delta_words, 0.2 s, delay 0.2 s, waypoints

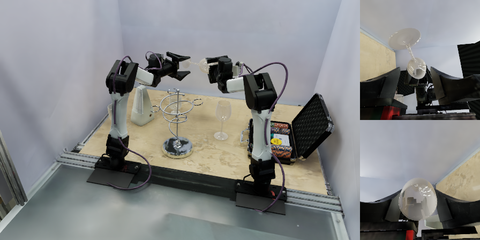R 150 558 1346, -7 0 100, 17 99 1, 75. L 37 562 1369, 75 -6 65, -2 -100 -7, 79. Camera 859, 0 55 83, 100 0 0

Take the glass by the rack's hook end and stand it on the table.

R right 38 down 37 near 27 tipnear 19 ccw 1 tipright 25 close 14 L left 14 up 21 near 12 tipaway 3 tipright 1 open 9
